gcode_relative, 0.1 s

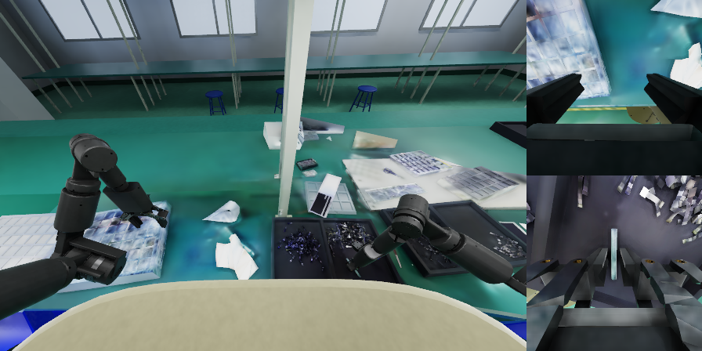R 372 -332 16, 10 1 -100, 37 -93 2, 17. L 460 414 181, -2 -1 -100, -1 -100 1, 78. Base. Camera 113 -1 746, 73 2 -68, 0 -100 -3

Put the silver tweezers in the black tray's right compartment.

T1 G91 G1 X-1.6 Y0.7 Z6.5 A0.0 B0.0 C0.0 S19.3
